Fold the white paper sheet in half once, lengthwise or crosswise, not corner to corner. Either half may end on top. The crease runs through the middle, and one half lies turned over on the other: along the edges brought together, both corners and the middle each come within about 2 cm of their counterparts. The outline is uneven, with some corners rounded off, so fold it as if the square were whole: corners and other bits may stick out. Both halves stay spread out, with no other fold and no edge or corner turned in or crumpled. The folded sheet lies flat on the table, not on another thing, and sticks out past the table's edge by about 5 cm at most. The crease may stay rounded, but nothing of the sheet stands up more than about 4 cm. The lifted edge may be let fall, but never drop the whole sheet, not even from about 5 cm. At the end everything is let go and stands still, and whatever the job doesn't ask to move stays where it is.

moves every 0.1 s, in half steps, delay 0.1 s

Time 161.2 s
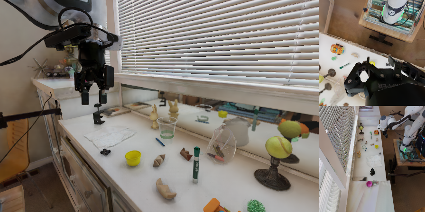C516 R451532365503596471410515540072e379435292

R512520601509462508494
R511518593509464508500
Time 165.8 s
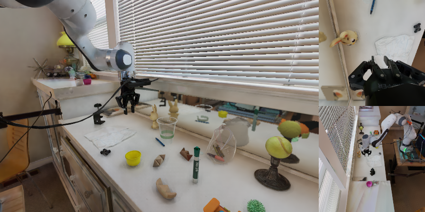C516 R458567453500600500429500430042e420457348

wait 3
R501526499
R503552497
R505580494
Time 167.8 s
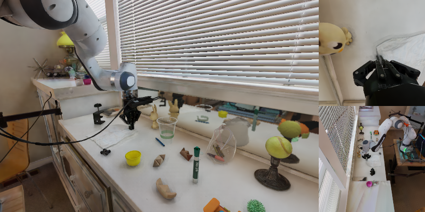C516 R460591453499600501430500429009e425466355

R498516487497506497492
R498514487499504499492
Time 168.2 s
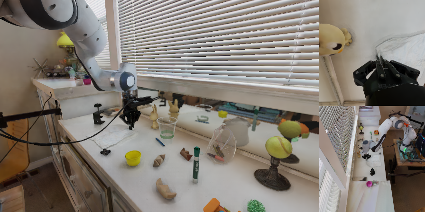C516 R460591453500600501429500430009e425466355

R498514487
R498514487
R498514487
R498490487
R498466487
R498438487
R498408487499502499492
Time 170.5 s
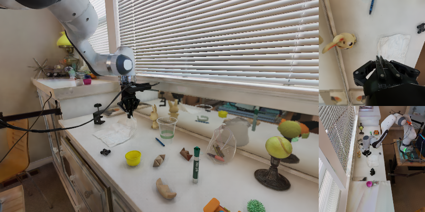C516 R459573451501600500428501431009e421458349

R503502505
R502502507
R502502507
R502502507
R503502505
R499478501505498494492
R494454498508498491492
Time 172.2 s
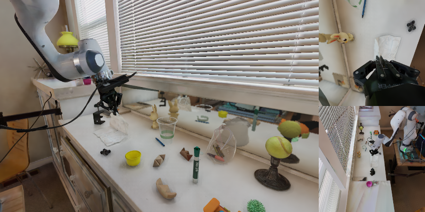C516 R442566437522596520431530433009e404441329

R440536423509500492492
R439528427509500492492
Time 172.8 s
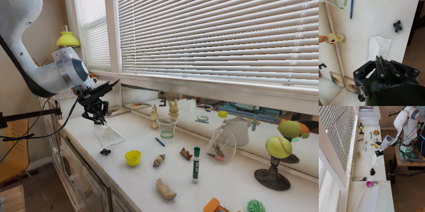C516 R431573425528593525434537435009e400438325

R471516463510500495492
R476510473510500495492
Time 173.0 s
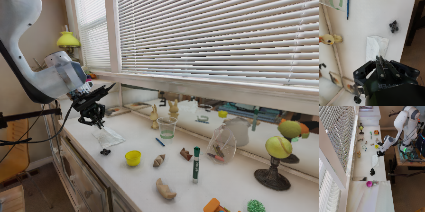C516 R429576422529592526434539436009e401438324

R481506483510500495492
R484504485510500495492
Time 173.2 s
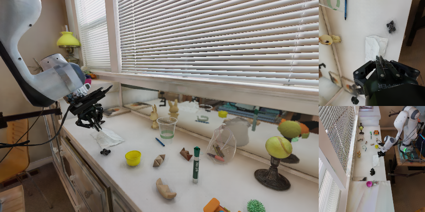C516 R428577421531591527435541436009e401438325

R485506487508500497492
R485508490508498497492
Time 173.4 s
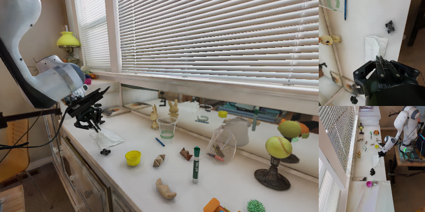C516 R427578420532590529435543437009e400438325

R485510490508498497492
R485512490507498498492
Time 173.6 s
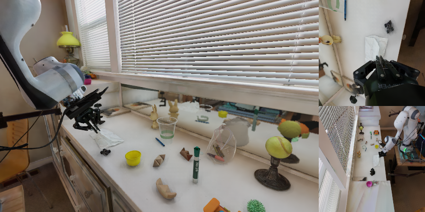C516 R426578419534589530436545438009e400438325

R487510491
R490508494
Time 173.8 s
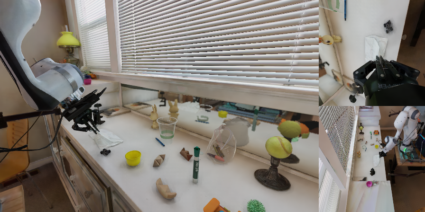C516 R426579418534589531436546438009e400438325

R493506496
R494504498
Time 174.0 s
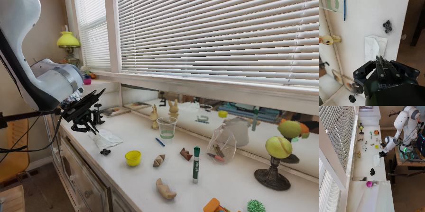C516 R426579418534589531436547439009e400438325

R494504498
R494504498
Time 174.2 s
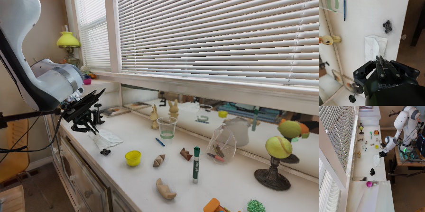C516 R426579418534588532436547439009e400438325

R493504499
R496502499
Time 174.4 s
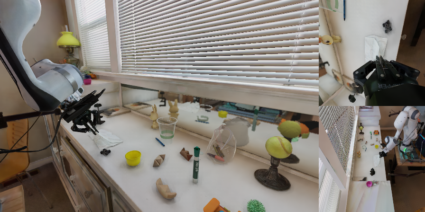C516 R425579418534588532436547439009e400438325

hold
hold
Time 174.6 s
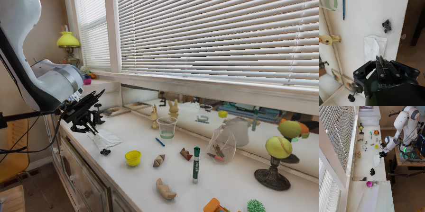C516 R425580418533589532436546438009e400439325

hold
hold
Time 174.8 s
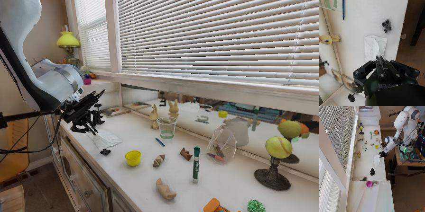C516 R425580418533589532436546438009e400439325

hold
R500500500500500500532
R500500500500500500532
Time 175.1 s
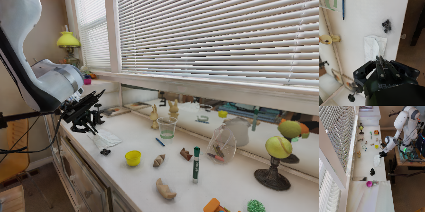C516 R425580418533589532436546438010e400439325

R500500500500500500530
R500500500500500500521
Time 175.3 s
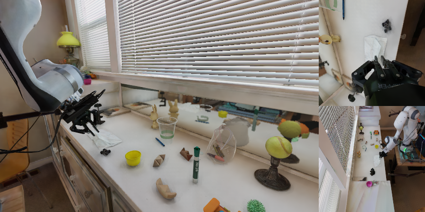C516 R425580418533589532436546438029e400439325

R500500500500500500511
hold
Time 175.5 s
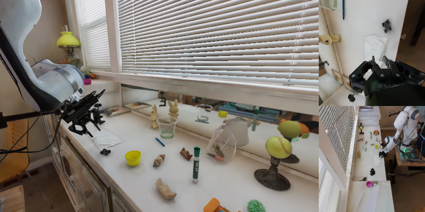C516 R425580418533589532436546438041e400439325

hold
hold
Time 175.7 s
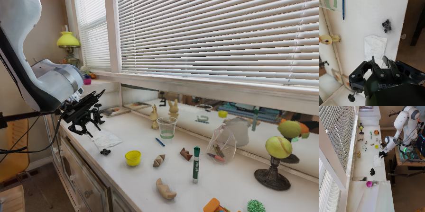C516 R425580418533589532436546438040e400439325

hold
hold
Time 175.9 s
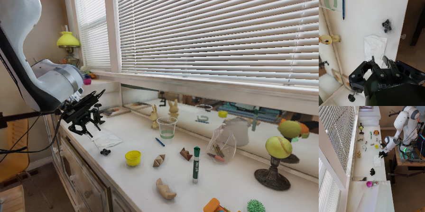C516 R425580418533589532436546438040e400439325

hold
hold
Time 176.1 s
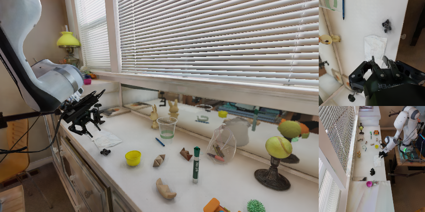C516 R425580418533589532436546438040e400439325

hold
R493482493
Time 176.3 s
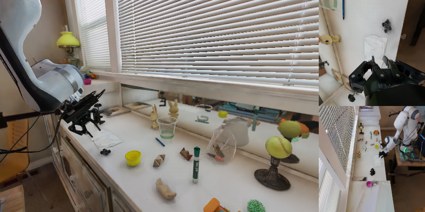C516 R425580418533589532436546438040e400439325

R485466487
R480436480495500503500
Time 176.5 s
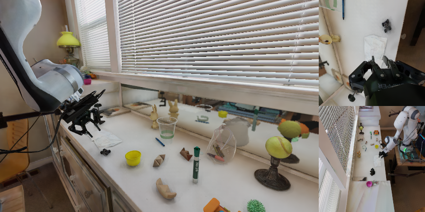C516 R425579418533589532436546439040e400438325

R476408473489498506500
R477384469482496514500
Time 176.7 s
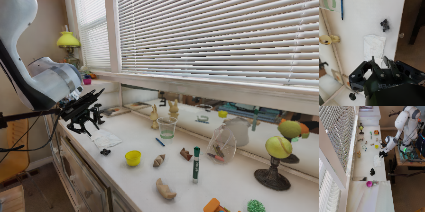C516 R423577418531590531434544439040e399437322

R479372463477496517500e438476359
R482380457474494517500e451482371
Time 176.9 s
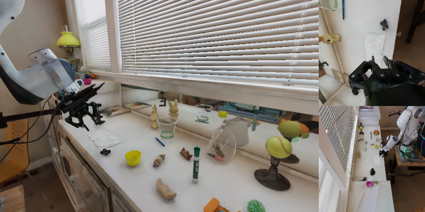C516 R422570418528592528432540439040e395436316

R479390454474494520500e468490386
R478422462481492515500
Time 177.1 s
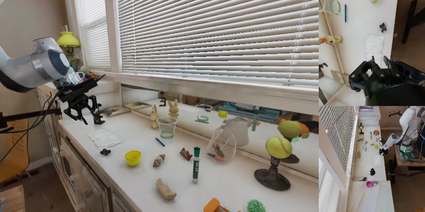C516 R421562416525594523430534437040e392434309

R484456473489492509500
R490486481492494506500
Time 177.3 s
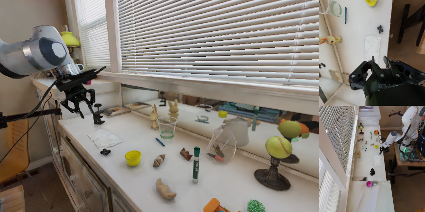C516 R420555414521596520429529436040e390434302

R493502483493494505500
R495504485493494505500
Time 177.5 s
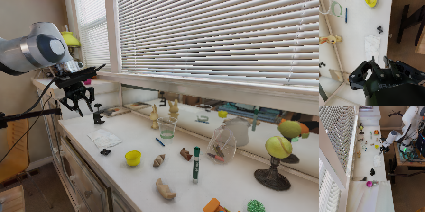C516 R420554414521596520429529435040e390434301

R494504486493494505500
R495500490495496503500
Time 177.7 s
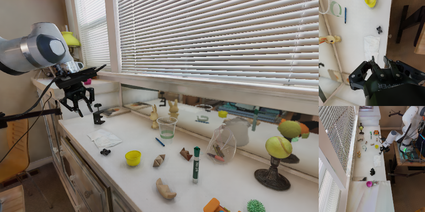C516 R420555413519596519430527434040e390434301

R497498495
R497496497
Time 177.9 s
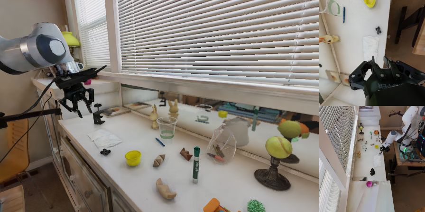C516 R419555413518597518430525433040e390434301

R500494500
R501494501
